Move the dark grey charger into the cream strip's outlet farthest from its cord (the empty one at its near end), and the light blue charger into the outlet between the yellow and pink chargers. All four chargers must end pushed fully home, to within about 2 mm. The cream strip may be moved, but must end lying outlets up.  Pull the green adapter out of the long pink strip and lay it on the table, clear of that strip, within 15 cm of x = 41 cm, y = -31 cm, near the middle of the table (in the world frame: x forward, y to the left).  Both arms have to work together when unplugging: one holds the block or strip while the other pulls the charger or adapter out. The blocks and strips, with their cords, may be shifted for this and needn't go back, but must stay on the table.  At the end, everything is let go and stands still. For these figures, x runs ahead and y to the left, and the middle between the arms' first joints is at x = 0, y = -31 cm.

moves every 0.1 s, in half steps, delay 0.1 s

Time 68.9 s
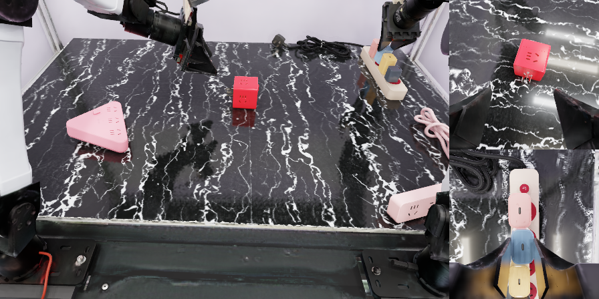C544 R612599456504572569600497498028 L494588414591539517519499402083

R472632416448500506490
R470664392437500509490
R467692369424500513490
R461720347413500516490
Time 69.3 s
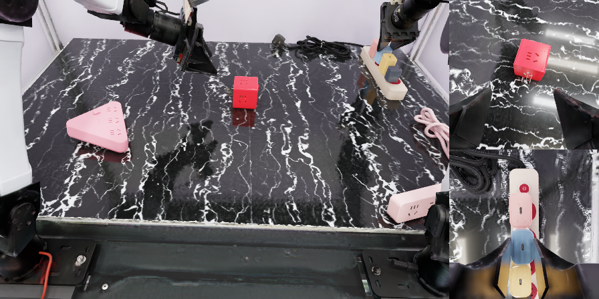C544 R612599456506572569600494497028 L494588414591539517519499402083

R457748324401500520490
R454756313397500518490
R451764302392500518490
R449768298392500518490
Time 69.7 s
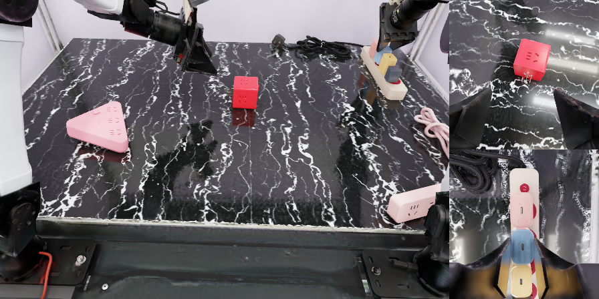C544 R611599456507572569600492498028 L494588414591539517519499402083

R449770295389500518490
R455760297392502518490
R500500500500500500490
R500500500500500500490
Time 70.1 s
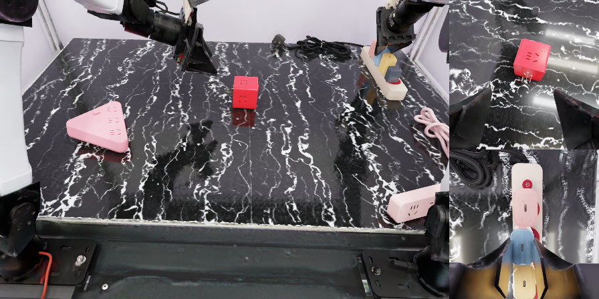C544 R610601455508573568600491498027 L494588414591539517519499402083

R500500500
R498506496
R496546469480502509490
R493586444462502517490
R491618422450504521490
R486646401438504527490
R479670386433504530490
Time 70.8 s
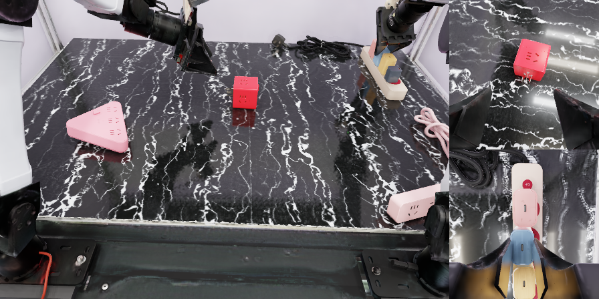C544 R610601455507573567600492498027 L494588414591539517519499402083

R475692366424504530490
R472696363423504529490
R472700361420504529490
R472692366424504527490
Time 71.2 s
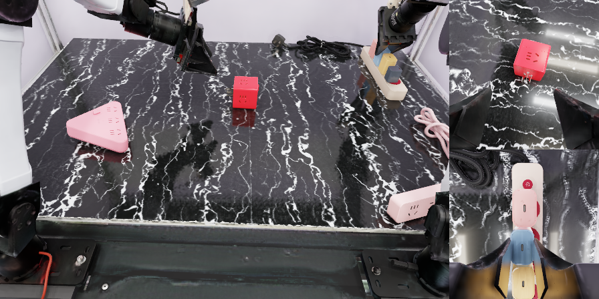C544 R611601455505574567600495498027 L494588414591539517519499402083

R474684371427504525490
R479638403444504521490
R486592434462504517490
R492542468481502515490
R500494500499502510490
R499496499499500510490
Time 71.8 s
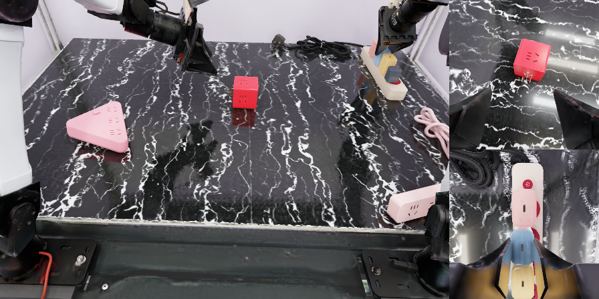C544 R611601455504574567600496498027 L494588414591539517519499402083

R497500497496500510490
R497500497497500509518
R498500496497500509518
R497500497497500509516
